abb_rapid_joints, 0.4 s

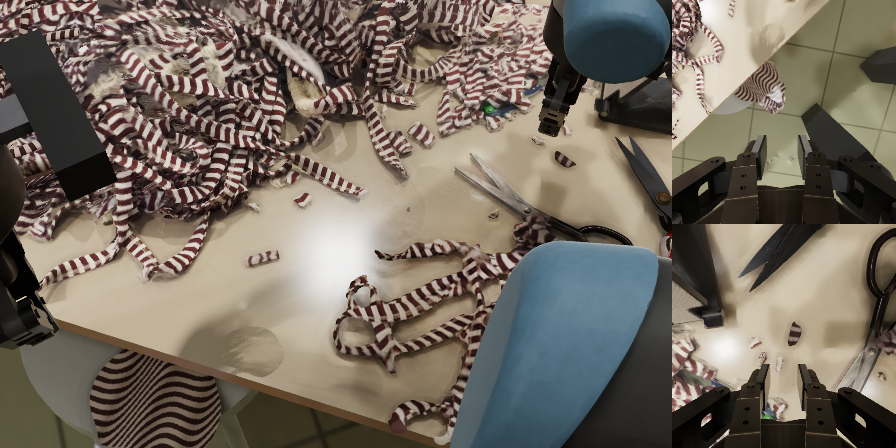R joints -175 -39 58 -108 -90 101, 786 -53 62, -1 0 -100, -99 11 1, 24. L joints -203 -118 117 -90 -90 18, 324 254 301, 1 -1 -100, -67 -74 0, 28. Camera 163 -2 768, 50 16 -85, 31 -95 0
T_ROB_R: MoveAbsJ [-175.3,-39.0,57.5,-107.9,-90.0,100.8], vmax, fine, tool0;
T_ROB_R: g_MoveTo 24.1;
T_ROB_L: MoveAbsJ [-203.4,-118.0,117.4,-89.9,-90.1,18.2], vmax, fine, tool0;
T_ROB_L: g_MoveTo 27.8;

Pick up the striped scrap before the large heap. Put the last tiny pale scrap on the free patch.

T_ROB_R: MoveAbsJ [-175.2,-40.0,56.5,-106.7,-90.0,100.9], vmax, fine, tool0;
T_ROB_R: g_MoveTo 24.2;
T_ROB_L: g_MoveTo 27.9;
